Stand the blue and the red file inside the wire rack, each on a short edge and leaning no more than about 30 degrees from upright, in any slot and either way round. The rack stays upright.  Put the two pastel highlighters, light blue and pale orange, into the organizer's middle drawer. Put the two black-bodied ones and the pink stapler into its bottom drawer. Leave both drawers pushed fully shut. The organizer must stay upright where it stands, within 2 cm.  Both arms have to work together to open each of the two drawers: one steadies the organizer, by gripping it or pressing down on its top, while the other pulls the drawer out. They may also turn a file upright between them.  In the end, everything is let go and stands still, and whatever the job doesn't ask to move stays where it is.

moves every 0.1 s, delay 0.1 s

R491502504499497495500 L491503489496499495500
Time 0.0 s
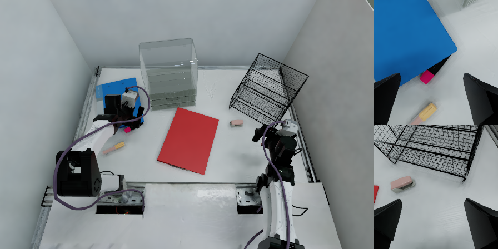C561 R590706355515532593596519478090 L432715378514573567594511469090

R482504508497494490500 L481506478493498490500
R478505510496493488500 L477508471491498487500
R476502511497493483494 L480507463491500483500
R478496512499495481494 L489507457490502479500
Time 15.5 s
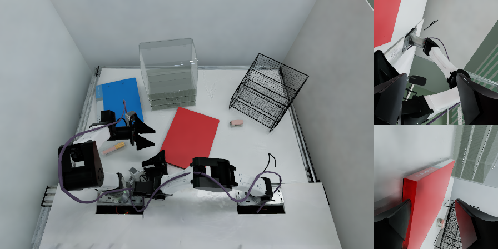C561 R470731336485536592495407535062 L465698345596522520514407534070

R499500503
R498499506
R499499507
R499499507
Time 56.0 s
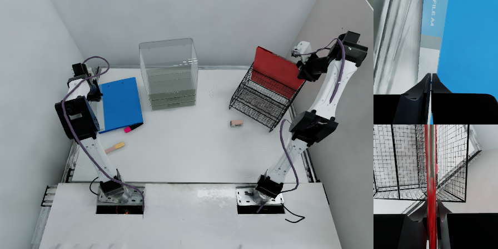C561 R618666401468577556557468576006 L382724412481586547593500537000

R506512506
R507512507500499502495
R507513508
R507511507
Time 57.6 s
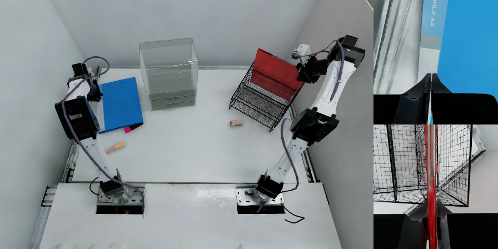C561 R620672403466576555557470577006 L382724412481586547593500537000

R499498499
R499498499
R499498499
R499498499
R499498499
R499498499
R499498499
R499498499
R499498499
R499498499
R500498499
R500498499
R500498499
R499498499499500500540
R499498499499500500540
R500499499499501500540
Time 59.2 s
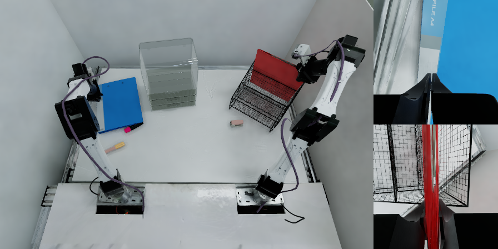C561 R620669404467575557556467576042 L382724412481586547593500537000

R501509498496501501538
R502516498494501501534
R502515498495501501522
R502513499495501501500
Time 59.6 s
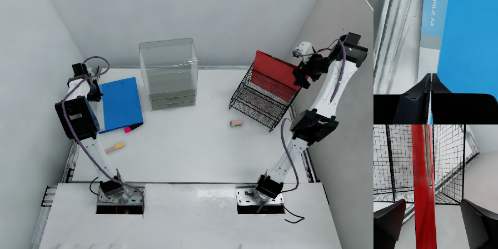C561 R619668403466575557556468576080 L382724412481586547593500537000

R503510499496501500500
R503503501
R503497500
R502492500502501498500
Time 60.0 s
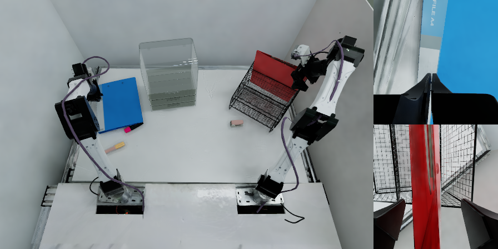C561 R620673403465577553557473577080 L382724412481586547593500537000

R502491500503501498500
R500492500503500499500
R500494499
R498489497504500497500
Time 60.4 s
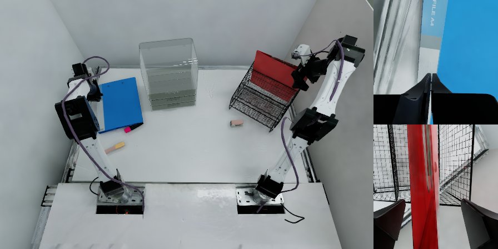C561 R620672403466577554557472577080 L382724412481586547593500537000

R496484496506500496500
R494474493510500493500
R494463492515500490500
R494457493518500488500
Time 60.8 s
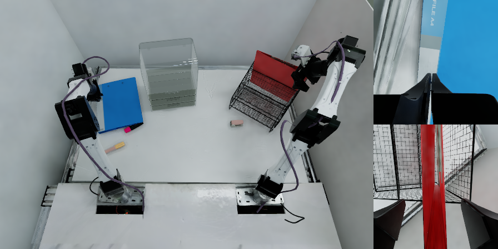C561 R619668400469576557556466575080 L382724412481586547593500537000

R494454495519500487500
R494455499519500487500
R495458500517500488500
R491465501515500490500
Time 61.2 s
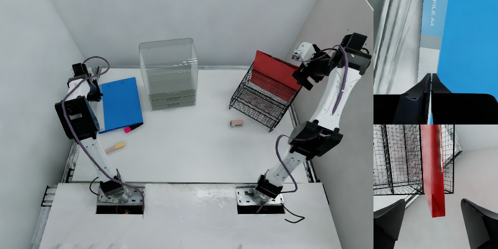C561 R616654396478568570551447568080 L382724412481586547593500537000

R487469501514499491500
R474480502511497492500
R464487503510496493500
R470493505508496495500
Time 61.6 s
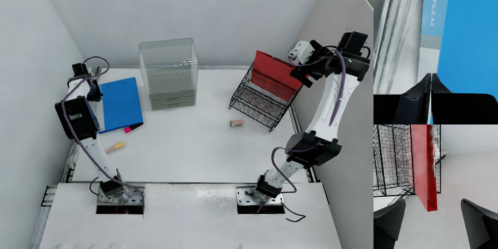C561 R609647395480562576544437564080 L382724412481586547593500537000

R469500507507496496496
R471504509507496497500
R464511510506494497500
R470506510506495498500
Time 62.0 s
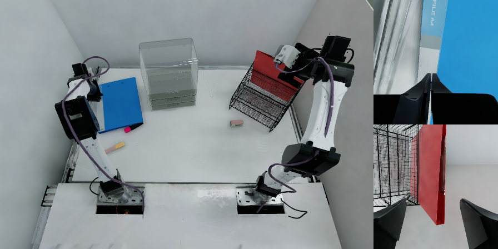C561 R597649394476561576538434565077 L382724412481586547593500537000

R471503509507495498500
R470503509507494499500
R461509508506492499500
R468507507506493499500
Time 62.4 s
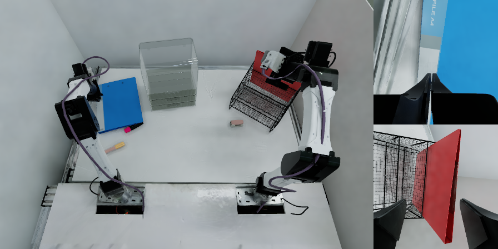C561 R586652395471559576532431565077 L382724412481586547593500537000

R470508507506493499495
R469509507507492499495
R461512507507490499500
R468509507506492500500
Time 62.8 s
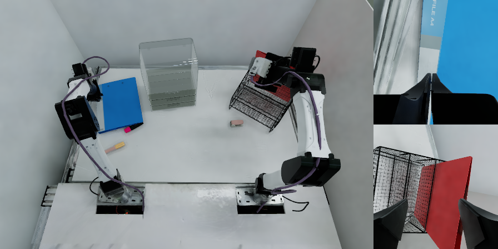C561 R575656395464557574525430567072 L382724412481586547593500537000

R469509507506492499500
R469510507507492499500
R460515505506489499500
R468511505506491499500
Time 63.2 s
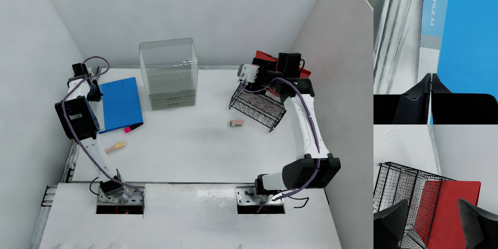C561 R564661395456556570517429568072 L382724412481586547593500537000

R469510506507491499495
R468511506508491498495
R461517504507489498500
R468512504507491498500
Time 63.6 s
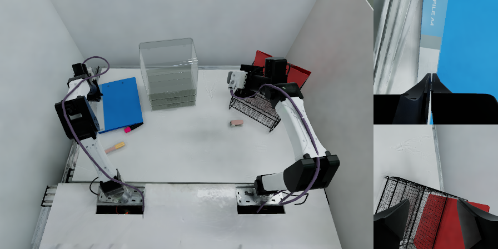C561 R553666394450555566510428568068 L382724412481586547593500537000

R469512505508491497500
R468513505509491497500
R461519503508489496500
R469515503507491497500
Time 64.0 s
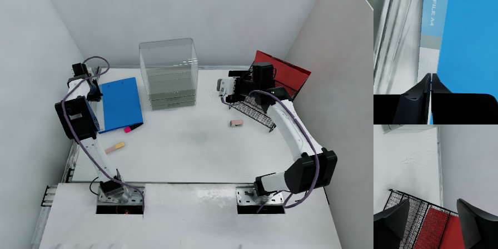C561 R543671393444554563502425567068 L382724412481586547593500537000

R470515505508491497494
R469519506508491497494
R461527504508489496500
R467525504506491496500
